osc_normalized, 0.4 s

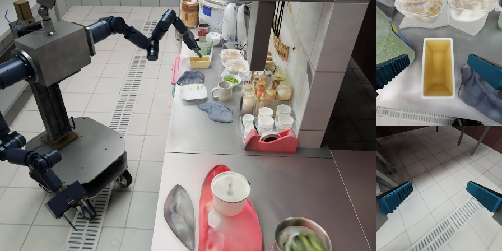R 641 -440 -144, 75 -4 -66, -4 -100 2, 92. L 459 748 106, 44 36 -82, 63 -78 0, 92. Base. Head 41 31. Camera 1510 -896 1108, -44 63 -64, 82 57 0

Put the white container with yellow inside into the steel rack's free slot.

[0.000, 0.000, 0.000, 0.000, 0.000, 0.000, -0.99, 0.003, 0.026, -0.098, -0.004, 0.003, 0.012, -0.99, 0.000, 0.000, 0.000, 0.000, 0.000]
